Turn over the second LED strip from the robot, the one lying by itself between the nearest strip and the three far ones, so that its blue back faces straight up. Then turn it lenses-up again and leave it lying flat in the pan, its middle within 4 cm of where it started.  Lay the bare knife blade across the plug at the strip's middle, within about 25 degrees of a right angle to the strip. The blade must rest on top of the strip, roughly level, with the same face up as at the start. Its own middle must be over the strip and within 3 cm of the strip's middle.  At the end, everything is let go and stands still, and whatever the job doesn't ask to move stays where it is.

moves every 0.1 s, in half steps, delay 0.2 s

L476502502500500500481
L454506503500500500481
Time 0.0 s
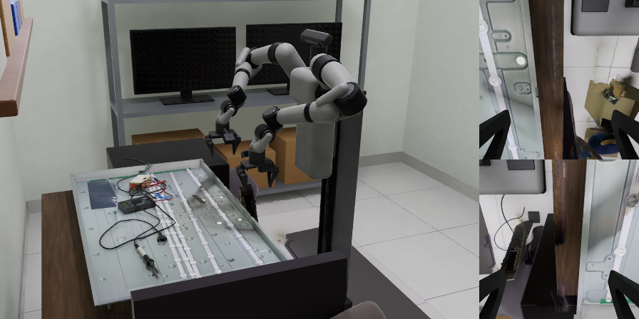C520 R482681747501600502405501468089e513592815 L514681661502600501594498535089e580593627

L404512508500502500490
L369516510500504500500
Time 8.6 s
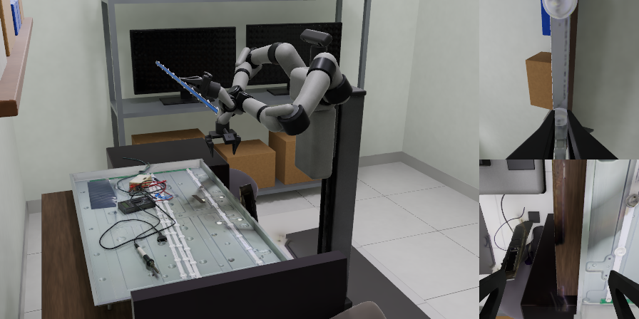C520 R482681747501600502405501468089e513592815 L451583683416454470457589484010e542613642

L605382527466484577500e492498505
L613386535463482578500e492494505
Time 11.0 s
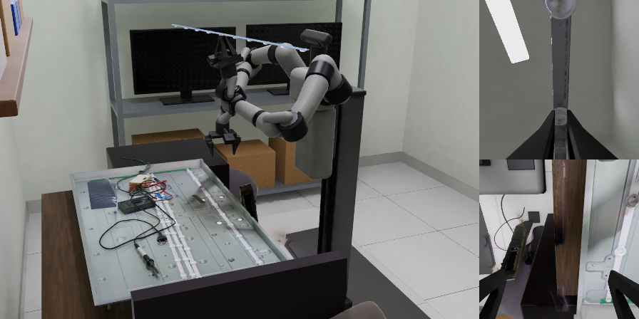C520 R482681747501600502405501468089e513592815 L479555690473405485418531452010e541620644

L393606478536518426500e515560512
L399614474535514428500
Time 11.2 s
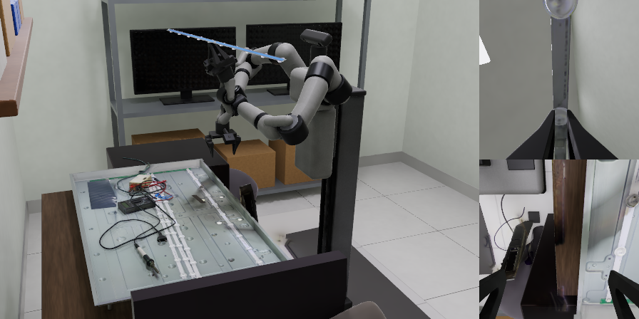C520 R482681747501600502405501468089e513592815 L468563687449417478425556464010e542625645

L409618482530514428500
L419622488528512429500
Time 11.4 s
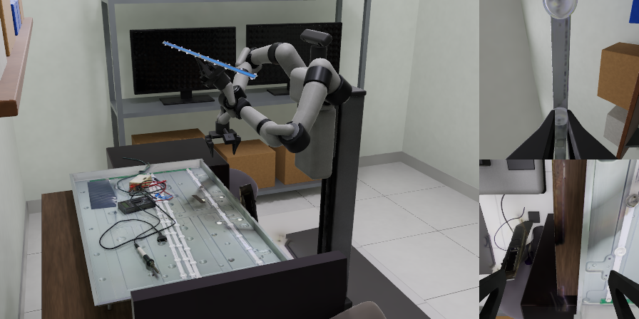C520 R482681747501600502405501468089e513592815 L458575684428437471442577476010e543629646

L429626489525508430500
L437630492523508432500
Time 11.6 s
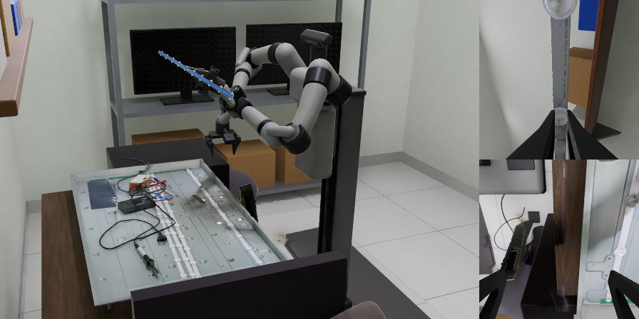C520 R482681747501600502405501468089e513592815 L449585683414459469461591487010e544629646

L451630495520508433500e503502499
L459632489520504433500
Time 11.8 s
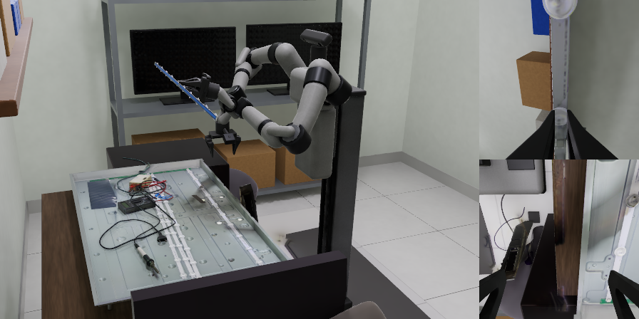C520 R482681747501600502405501468089e513592815 L443599683406484470484599497010e544629646

L470628483519500435500
L477634487518502434500
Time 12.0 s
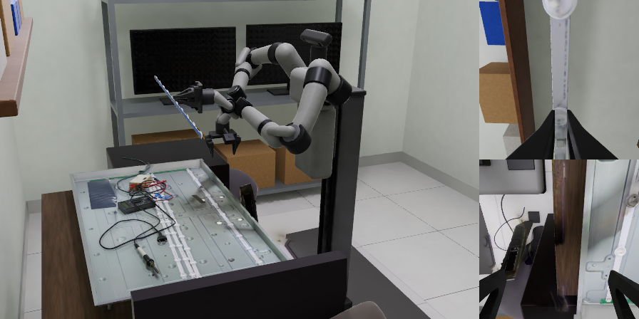C520 R482681747501600502405501468089e513592815 L439611682404509472508600504010e544629645

L491622490517502436500
L498616489519500437500
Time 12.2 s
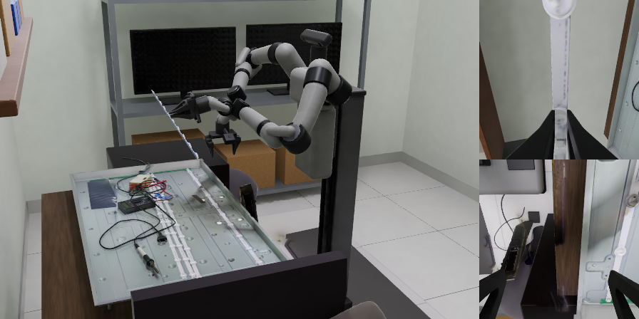C520 R482681747501600502405501468089e513592815 L436627681410534474532594510010e543629645

L509616493519500437500
L516616491518498438500
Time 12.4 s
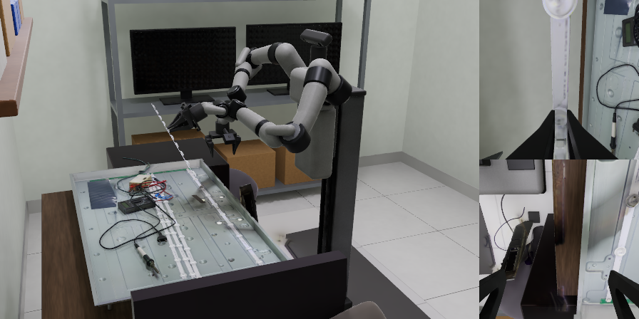C520 R482681747501600502405501468089e513592815 L436639680420555477553583516010e543628645

L526616492516500438500
L531612492516500438500e485486507
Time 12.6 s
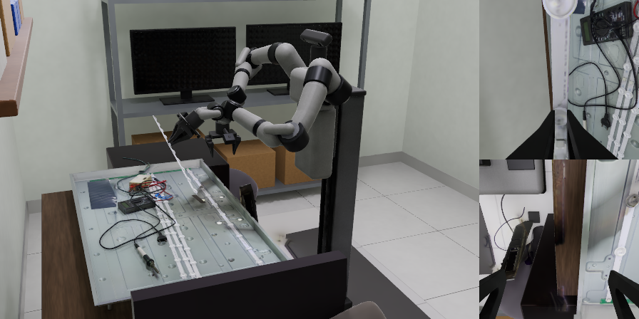C520 R482681747501600502405501468089e513592815 L438652679434573481570568521010e542627646

L537606492517498440500e484486509
L539602491517498442500
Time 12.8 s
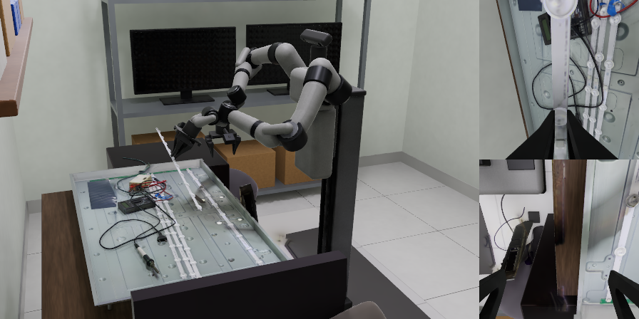C520 R482681747501600502405501468089e513592815 L441664678452587486583550524010e540626647

L541600494517500447500
L544598495516500450500
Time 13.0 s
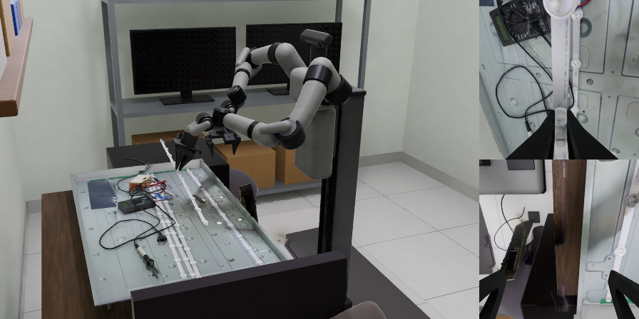C520 R482681747501600502405501468089e513592815 L445675677471595491591530527010e539626648

L535594498510498465500e485500518
L527596501509498476500e486504521
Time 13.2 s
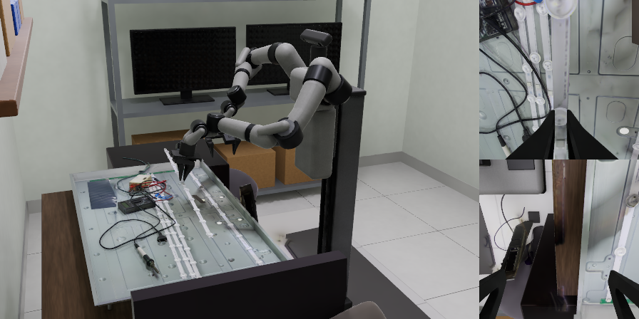C520 R482681747501600502405501468089e513592815 L449684676487599496595513528010e537626649

L512582502504500489500
L499566502
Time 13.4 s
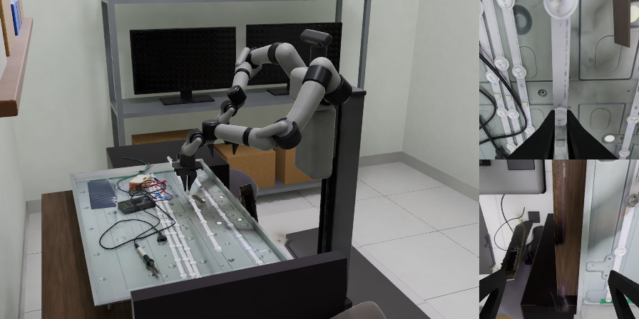C520 R482681747501600502405501468089e513592815 L453695676499600500596501530010e536627651

L497552503
L499544504
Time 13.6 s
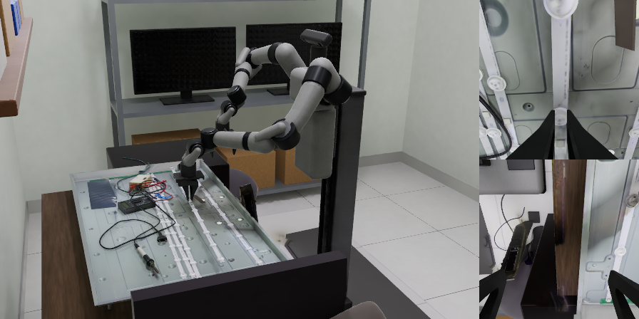C520 R482681747501600502405501468089e513592815 L453701676500600500596500530010e536629653

L497526497
L495514496
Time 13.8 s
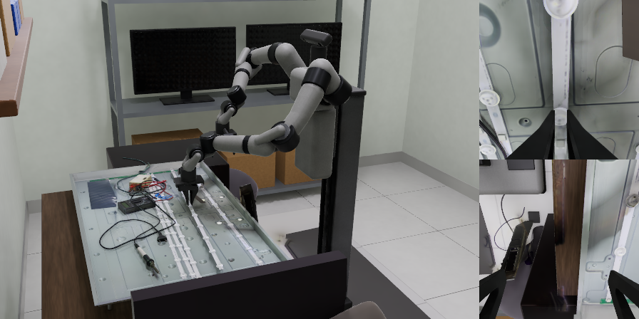C520 R482681747501600502405501468089e513592815 L454706677500600501596499529010e536631654

L492506497
L492506497e494494504
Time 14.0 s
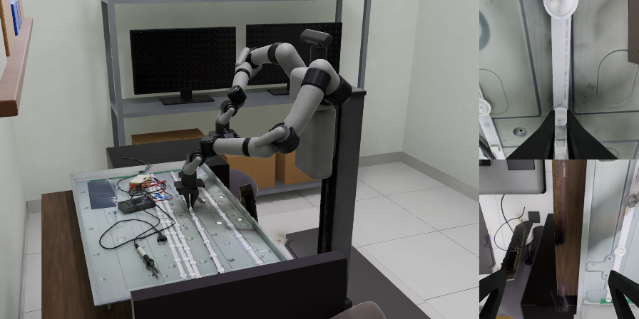C520 R482681747501600502405501468089e513592815 L454707677500600501596499529010e536632655

L495504496e495492502
L499502496
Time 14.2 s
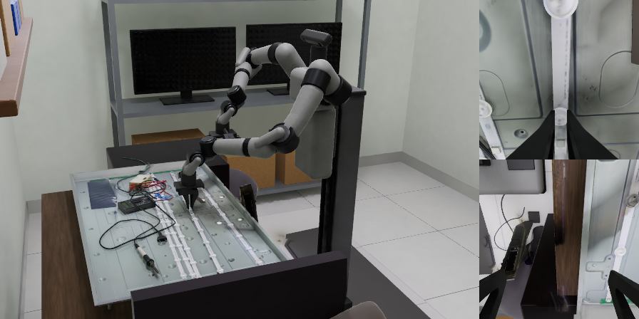C520 R482681747501600502405501468089e513592815 L453708677500600501595500530010e535632655

hold
hold
